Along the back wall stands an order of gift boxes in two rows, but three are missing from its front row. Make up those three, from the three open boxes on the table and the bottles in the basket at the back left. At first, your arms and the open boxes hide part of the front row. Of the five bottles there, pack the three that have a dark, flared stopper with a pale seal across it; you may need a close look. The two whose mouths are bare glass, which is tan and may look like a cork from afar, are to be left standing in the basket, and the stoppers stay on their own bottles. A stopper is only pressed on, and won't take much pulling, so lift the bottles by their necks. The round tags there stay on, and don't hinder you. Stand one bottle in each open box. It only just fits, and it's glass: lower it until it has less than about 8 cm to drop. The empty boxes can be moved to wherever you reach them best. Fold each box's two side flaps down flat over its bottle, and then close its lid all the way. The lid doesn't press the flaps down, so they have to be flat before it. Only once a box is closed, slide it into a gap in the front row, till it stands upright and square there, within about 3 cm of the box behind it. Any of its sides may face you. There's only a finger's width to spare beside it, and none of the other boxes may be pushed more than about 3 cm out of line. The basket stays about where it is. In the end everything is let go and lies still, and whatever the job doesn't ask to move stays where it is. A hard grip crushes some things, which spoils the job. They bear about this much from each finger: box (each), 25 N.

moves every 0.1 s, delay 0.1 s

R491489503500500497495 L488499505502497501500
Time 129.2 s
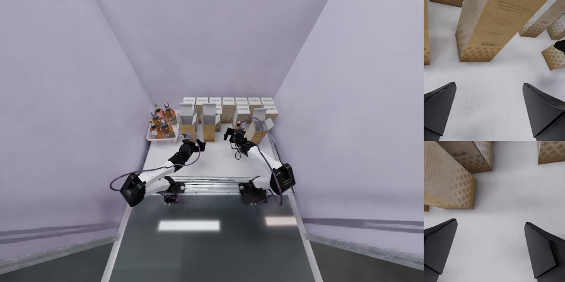C558 R538696383486549586595531499092 L479694366539523589586455474091

R481478506499500493495 L477499509505495502500
R482476507500501493500 L479498508505495502500
R479466510501502492493 L474492511508494502500
R483467508501503490493 L474485513511495501500
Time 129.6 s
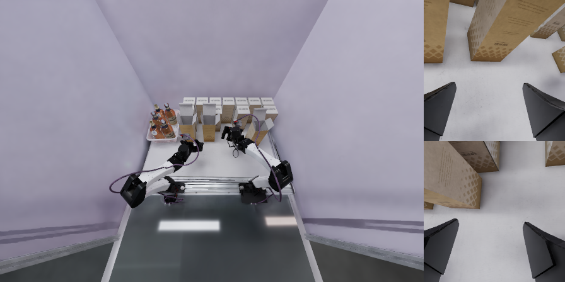C558 R532692384485551585596527501087 L474698367534525591588458479091

R485469508500504489495 L473485514511494501500
R481467509500503488493 L470485514511494502493
R483468508499504487493 L472483513512495504493
R486471507499504487494 L474482511512496504494
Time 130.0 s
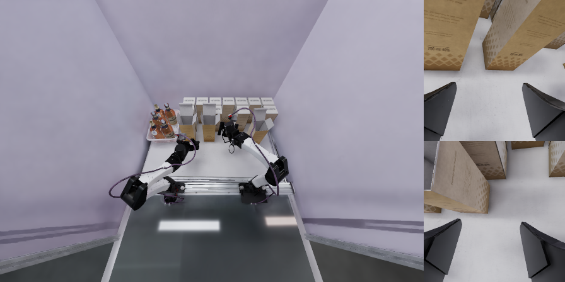C558 R524683387488552585598521501078 L465697371526521594590461483087

R484469506499504486492 L472482511512496505495
R485470505498504485493 L471482512512496506500
R487471505498504486495 L473483511511497505500
R488472504498503486495 L469482512511496507500
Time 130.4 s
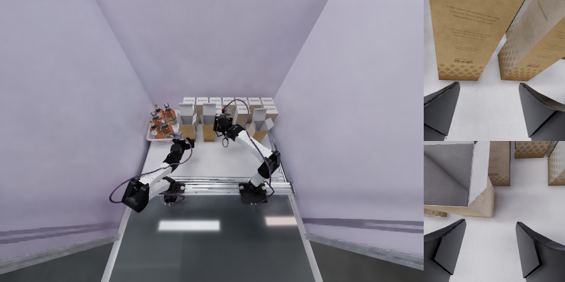C558 R516672391493553584599512500069 L455696375519515597593466487081

R490475502497503485495 L467482512511496509500
R496482500498503487500 L461481514511494511492
R502491498499503490500 L459482515510493512492
R511502493498503491500 L460484517508493513491
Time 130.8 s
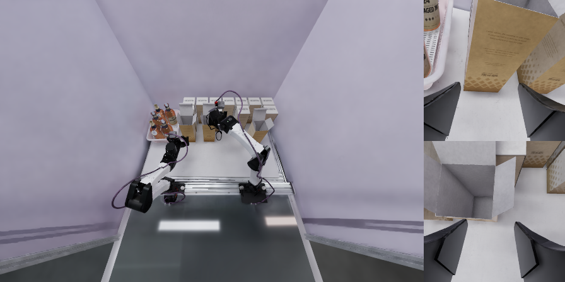C558 R509664393497555584600505500064 L443694379510510599596473494076

R512500496499503493500 L461485519506493513500
R508497498501503495500 L461483521506492513494
R506494500502502496500 L461476524507491513500
R504493501503502498500 L461470527509490512494
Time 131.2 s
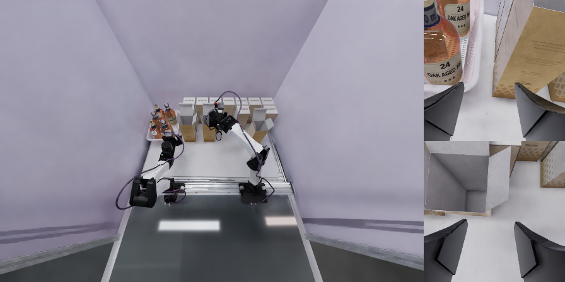C558 R511666392501558582600500499064 L430697384498513599599484504068

R501494501 L461468528509490511500
R499497501 L471471522509492509500
R499498500 L474472520508492508500
R499499501 L476472519508493507500
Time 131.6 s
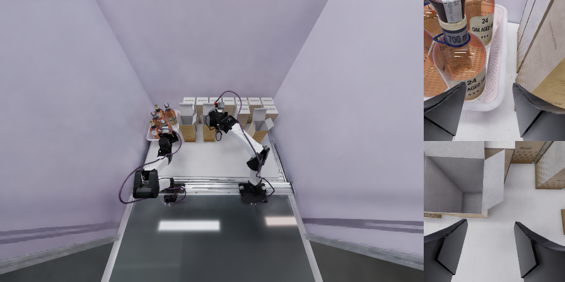C558 R512665392503556583600498497064 L420696390488512599599492512064

R499499501 L474472519508491507500
R499499501 L474473517508491506500
L478475514507492506500
L481475513507493505500
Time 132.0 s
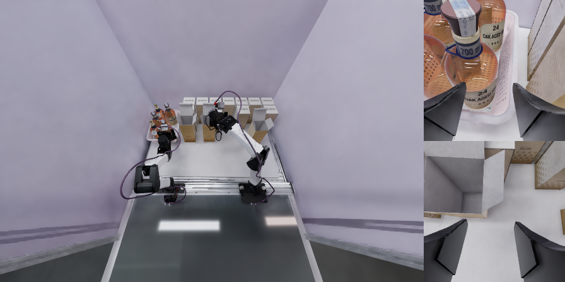C558 R512665392503556583600498497064 L415695394483511598598497518064

L482475512507494505500
L483476511507494504500
L483477510507494504500
L483476511507494504500
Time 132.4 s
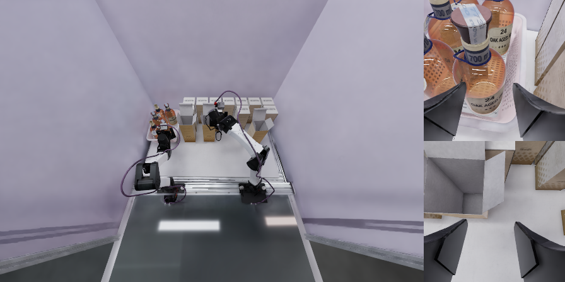C558 R512665392503556583600498497064 L412695396479510597598499522064

L484476511507495504500
L487476509507496504500
L490477507507497503500
L492477506507497503500
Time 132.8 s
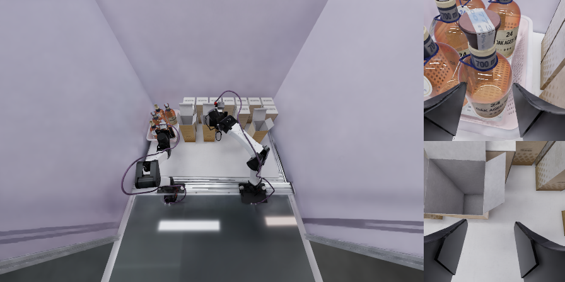C558 R512664392503555583600499497064 L409694397476510597597500524064

L492478506507497502500
L492478506506497502500
L493478506506498502500
L494480505506498502500
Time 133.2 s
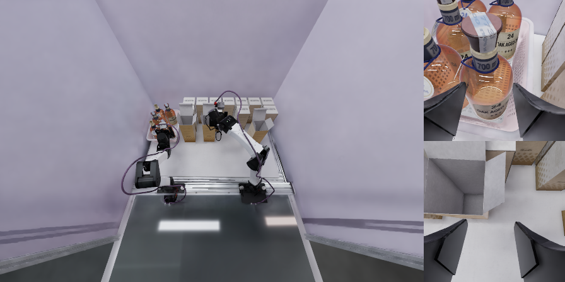C558 R512665392503555583600498497064 L409693398475508596597500525064

L496487503504499502500
L498495501
hold
hold
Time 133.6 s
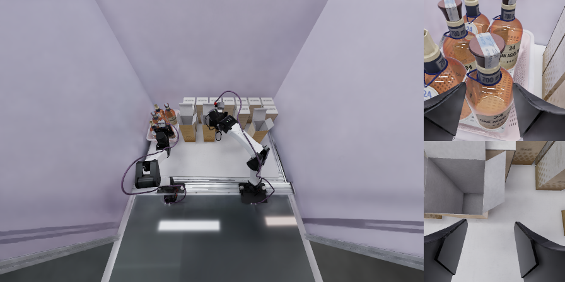C558 R512665392503556583600498497064 L408689399474503596596501526064

hold
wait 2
R500503508 L497502509
R500508518 L494503519
R499512527 L492504526
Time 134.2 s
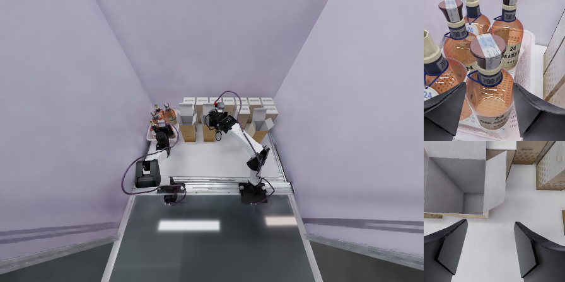C558 R511665392502556583600499498064 L406689401473503596596501527064

R499517534 L493503527
R497522538 L495501524
R495521538 L497498522
R491510530500499500491 L500497514501502500472
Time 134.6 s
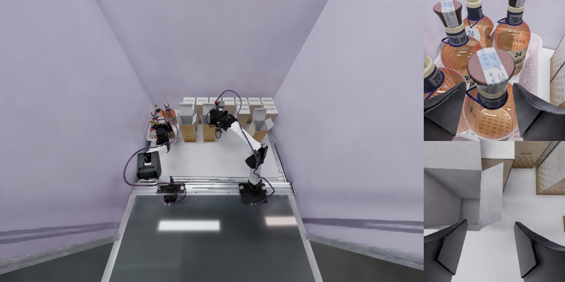C558 R513670400503557582600498497064 L403691408471504596596501529064

R490499523501499501491 L502498507501502500472
R489492515502499501485 L504498502501503500460
R491493509500499500490 L504499501501502500462
R493499505498499498484 L502499500501501500468
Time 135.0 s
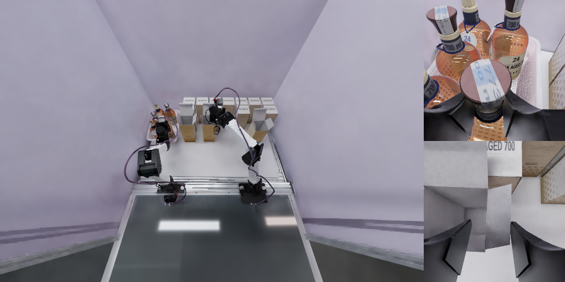C558 R510668406502554584600501498051 L404690411473504596596501527032

R492503503497500497490 L501499499501500500468
R495516502496500496493 L501499499500500500468
R499526502496500496500
R500533501496500496500
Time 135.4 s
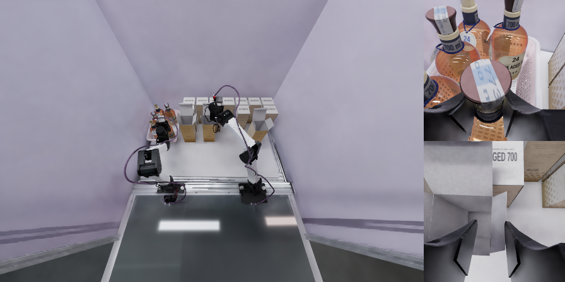C558 R509667408501554584600501498038 L404690411473504596596501527032

R500532502498500498500
R499516504
R499504505505500504500
R496495506507500505495
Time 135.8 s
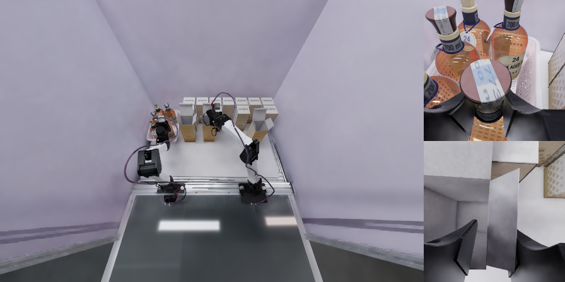C558 R509683407505561579600494498038 L404690411473504596596501527032

R495495505506500505495
R495494504505500503469
R498494503503500502471
R499493502502500501481
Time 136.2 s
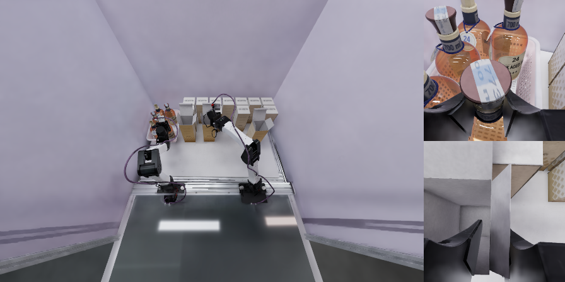C558 R508683408503558582600497498014 L404690411473504596596501527032

R501493501
R500492501
R500491501
R500491501
R500490501
R500489501
R500489501
R500483501
R500479501
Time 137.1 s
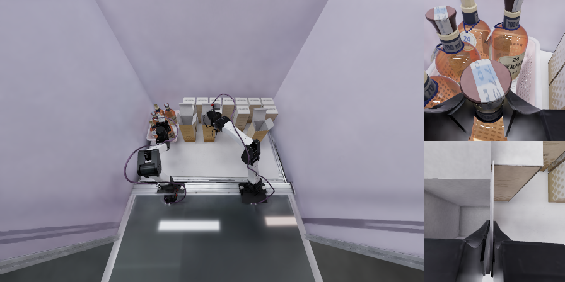C558 R508683408503558582600497498003 L404690411473504596596501527032

R500479502
R500483502
R500491501
R500492501
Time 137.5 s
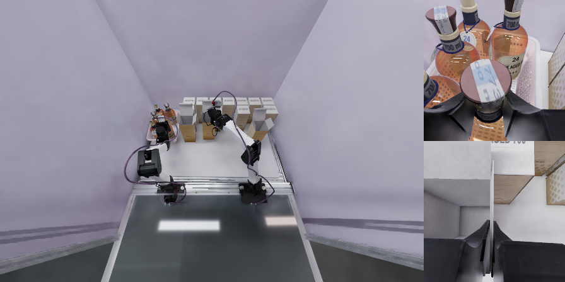C558 R508676408502555583600499498003 L404690411473504596596501527032

R499493502
R499495503
R499498502
R499502502
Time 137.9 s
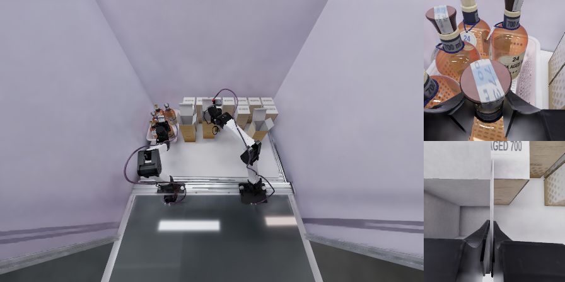C558 R508672408502555583600500498003 L404690411473504596596501527032

R499504502
R499505502
R498504503
R498503503
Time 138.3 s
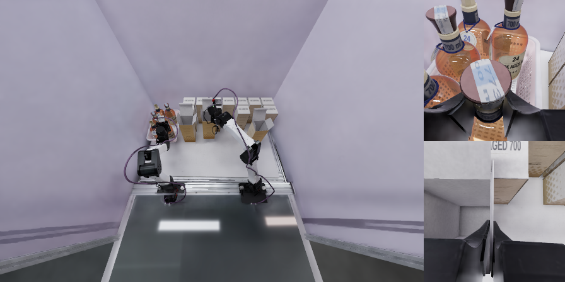C558 R509672408502556583600499498003 L404690411473504596596501527032

R498503503
R500502502
hold
R501498500
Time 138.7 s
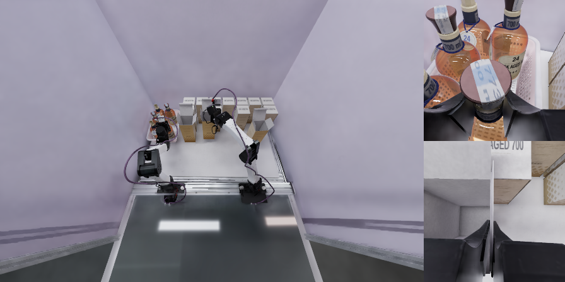C558 R508674409503557582600498498003 L404690411473504596596501527032

R500498500
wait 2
R501499489
R501500477
R502502465501500500500
R501492455503499502500
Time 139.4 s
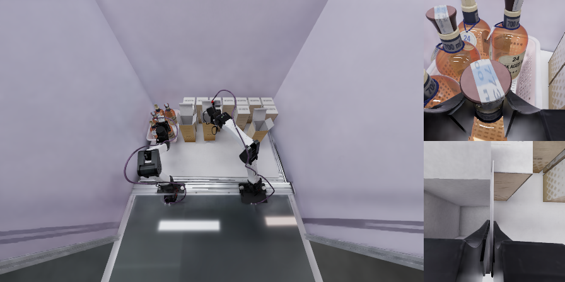C558 R509678406504560580600495499003 L404690411473504596596501527032

R500479453507500506500
R501474455508501507500
R503479460508503507500
R503487466506503505500
